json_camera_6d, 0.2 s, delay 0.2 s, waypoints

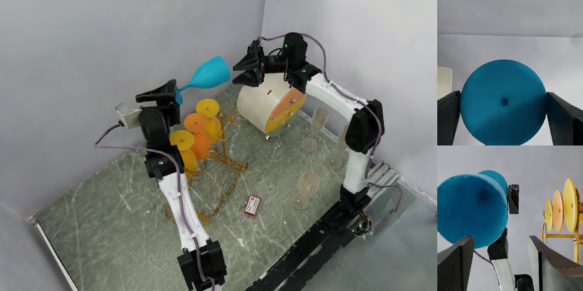R 56 -225 1033, -100 6 -5, -1 59 81, 47. L -131 -146 934, -9 -80 59, -2 -59 -80, 75. Camera 1153, 0 -57 -82
{"right": {"position": [0.056, -0.225, 1.033], "rotation": [-0.080, -0.806, 0.587, -0.008, 0.589, 0.808], "gripper": 0.047}, "left": {"position": [-0.131, -0.146, 0.934], "rotation": [-0.996, 0.083, -0.035, -0.021, -0.594, -0.804], "gripper": 0.075}}

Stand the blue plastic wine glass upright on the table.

{"right": {"position": [0.057, -0.223, 1.033], "rotation": [-0.084, -0.809, 0.582, 0.004, 0.583, 0.812], "gripper": 0.047}, "left": {"position": [-0.133, -0.146, 0.931], "rotation": [-0.996, 0.077, -0.048, -0.006, -0.581, -0.814], "gripper": 0.060}}
